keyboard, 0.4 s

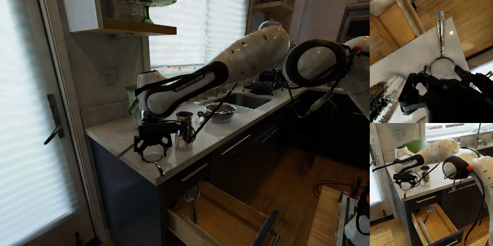R -123 418 655, 0 100 -1, -95 0 -32, 84. Camera 419, 0 37 93, 100 -1 0

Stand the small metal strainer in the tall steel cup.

> f1 x1
